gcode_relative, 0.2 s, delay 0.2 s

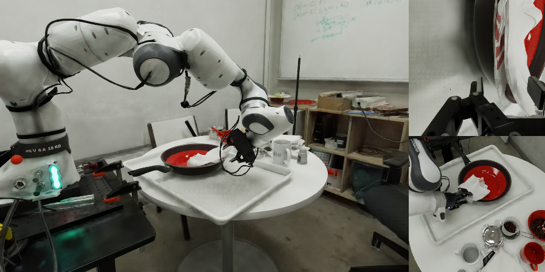R 648 -6 76, -18 77 -62, -14 60 79, 57. Camera 32 -776 450, 52 81 -28, 84 -55 -3

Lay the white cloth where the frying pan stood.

G91 G1 X-0.2 Y0.4 Z1.0 A0.2 B0.0 C0.1 S3.3
